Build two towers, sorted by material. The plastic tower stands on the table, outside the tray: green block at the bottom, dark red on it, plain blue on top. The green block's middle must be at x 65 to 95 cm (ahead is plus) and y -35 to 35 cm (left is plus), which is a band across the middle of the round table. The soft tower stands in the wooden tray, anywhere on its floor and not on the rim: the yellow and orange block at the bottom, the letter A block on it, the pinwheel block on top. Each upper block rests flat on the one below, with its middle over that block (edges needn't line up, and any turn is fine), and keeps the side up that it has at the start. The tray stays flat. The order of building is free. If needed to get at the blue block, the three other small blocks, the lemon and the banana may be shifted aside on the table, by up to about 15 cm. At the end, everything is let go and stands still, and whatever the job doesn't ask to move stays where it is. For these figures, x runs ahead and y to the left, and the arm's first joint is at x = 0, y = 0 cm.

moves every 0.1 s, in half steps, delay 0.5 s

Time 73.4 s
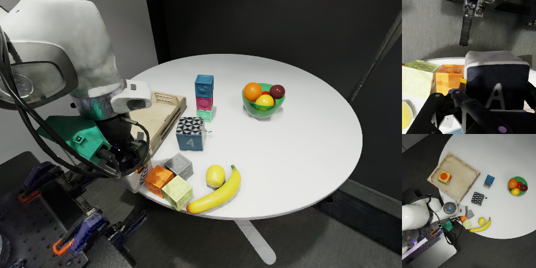C543 R450596328497600499413498549077e398439287

R453472583501492496490
R454478587501490498490
R456480590501490498490
R456482590500490500490
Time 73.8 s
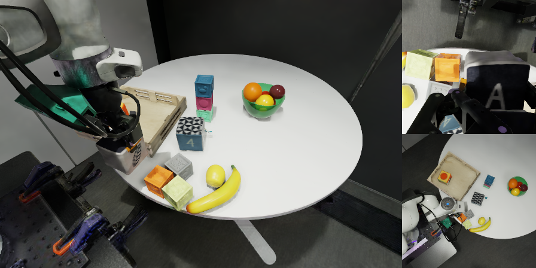C543 R447584333498600500412498547077e388436277

R455486592500490500490
R455490592500490500490
R457494594500488500490
R457496594500488500490
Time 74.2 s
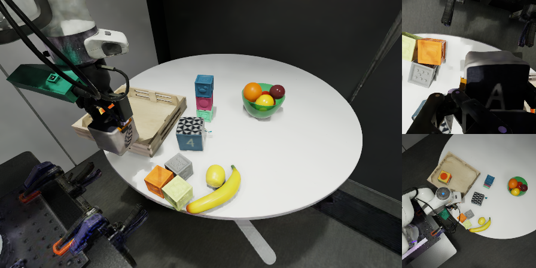C543 R440579344500600500408500540077e384436276

R457498594500488500490
R454500595499490502490
R454500595499490502490
R454502597499492502490
